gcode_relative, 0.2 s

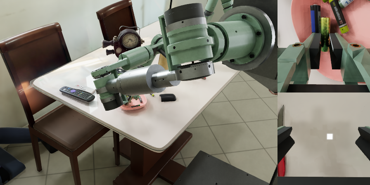R 401 -445 116, 26 1 -96, 1 -100 -1, 75. L 449 120 26, 36 19 -91, -80 -44 -41, 12. Camera -232 934 777, 50 -67 -55, -80 -60 0

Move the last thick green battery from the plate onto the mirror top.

T2 G91 G1 X2.3 Y0.7 Z1.5 A0.0 B-0.3 C-0.2 S27.2
